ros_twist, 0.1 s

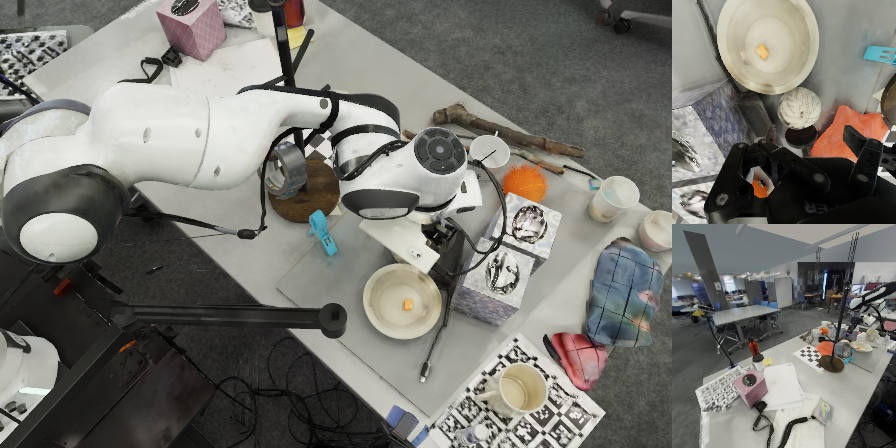R 657 -409 136, 14 5 -99, 0 100 5, 87. Camera 227 -564 1018, 35 29 -89, 62 -78 -1

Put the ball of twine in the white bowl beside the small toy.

twist: {linear: {x: 0.022, y: 0.007, z: -0.147}, angular: {x: 0.02, y: 0.01, z: -0.18}}
gripper: {position: 0.087}
